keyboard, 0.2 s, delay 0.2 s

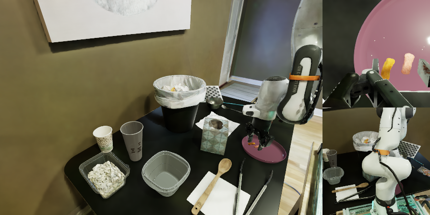R 454 554 611, 0 100 0, 30 -1 -95, 56. Camera 566, -1 47 88, 100 3 0

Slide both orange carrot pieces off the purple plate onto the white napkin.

> s1 x40
